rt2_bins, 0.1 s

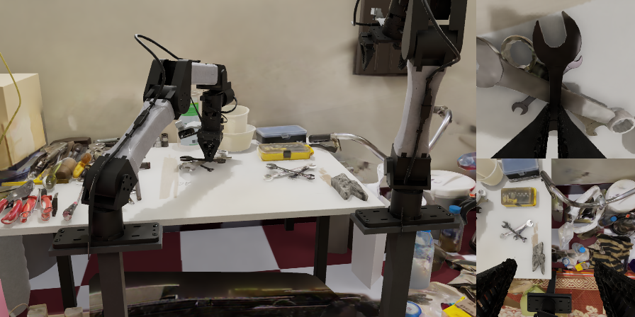R 272 -356 310, 44 2 -90, -2 -100 -3, 94. L 453 74 26, 4 7 -100, 97 -24 3, 11. Camera -845 166 456, 94 -13 -32, -14 -99 0

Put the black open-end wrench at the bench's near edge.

0 128 128 128 128 128 128 0 128 128 130 128 127 128 254
